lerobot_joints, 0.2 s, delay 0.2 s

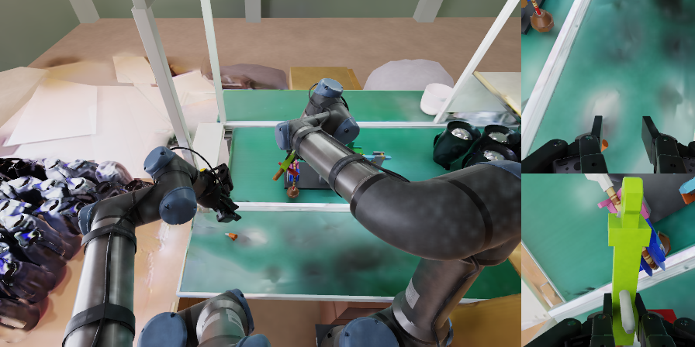R joints -70 -104 -95 -64 106 51, 585 -89 214, 1 29 -96, -51 -82 -25, 19. L joints -66 -65 -130 -84 60 98, 347 97 214, 8 -52 -85, -96 -28 8, 37. Camera -85 -1 914, 65 2 -76, 3 -100 -1
{"right_j1.pos": -70.2, "right_j2.pos": -104.0, "right_j3.pos": -94.9, "right_j4.pos": -64.5, "right_j5.pos": 105.5, "right_j6.pos": 50.9, "right_grip.pos": 21, "left_j1.pos": -66.4, "left_j2.pos": -65.3, "left_j3.pos": -129.6, "left_j4.pos": -84.1, "left_j5.pos": 59.5, "left_j6.pos": 97.8, "left_grip.pos": 42}

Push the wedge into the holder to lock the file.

{"right_j1.pos": -71.7, "right_j2.pos": -108.6, "right_j3.pos": -89.6, "right_j4.pos": -66.4, "right_j5.pos": 106.5, "right_j6.pos": 75.3, "right_grip.pos": 0, "left_j1.pos": -66.4, "left_j2.pos": -65.3, "left_j3.pos": -129.6, "left_j4.pos": -84.1, "left_j5.pos": 59.5, "left_j6.pos": 97.8, "left_grip.pos": 42}
